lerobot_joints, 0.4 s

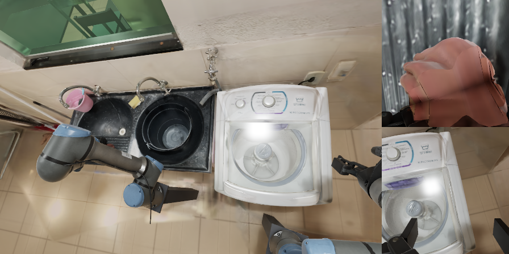R joints -72 -53 -112 -76 83 15, 369 -434 437, 50 2 -87, 0 -100 -2, 87. L joints -8 -116 -118 -40 99 158, 155 863 -26, -17 -4 -98, -96 -23 17, 72. Camera 192 -156 1120, 23 35 -91, 30 -91 -28
{"right_j1.pos": -72.3, "right_j2.pos": -52.8, "right_j3.pos": -111.7, "right_j4.pos": -76.3, "right_j5.pos": 82.7, "right_j6.pos": 15.1, "right_grip.pos": 99, "left_j1.pos": -7.8, "left_j2.pos": -115.7, "left_j3.pos": -117.6, "left_j4.pos": -39.9, "left_j5.pos": 99.1, "left_j6.pos": 158.0, "left_grip.pos": 83}

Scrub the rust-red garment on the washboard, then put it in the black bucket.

{"right_j1.pos": -72.3, "right_j2.pos": -52.8, "right_j3.pos": -111.7, "right_j4.pos": -76.3, "right_j5.pos": 82.7, "right_j6.pos": 15.1, "right_grip.pos": 100, "left_j1.pos": -7.2, "left_j2.pos": -115.4, "left_j3.pos": -118.2, "left_j4.pos": -40.0, "left_j5.pos": 99.4, "left_j6.pos": 158.5, "left_grip.pos": 37}
